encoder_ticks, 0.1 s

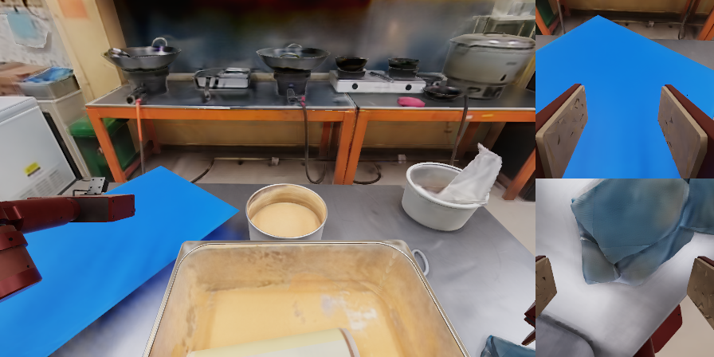R joints 54 40 -41 -113 98 74 113, 384 -468 140, 10 -12 -99, -86 -52 -2, 74. L joints 3 63 -30 -110 -26 94 -62, 659 328 250, 82 0 -58, 0 -100 0, 40. Base. Camera 222 -1 615, 82 0 -57, -1 -100 -1
2668,2498,1582,758,3167,2892,3338,74,2085,2768,1703,797,1750,3112,1346,40,0,0,2048

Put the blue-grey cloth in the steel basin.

2680,2511,1544,736,3122,2894,3350,73,2085,2768,1703,797,1750,3112,1346,41,0,0,2048
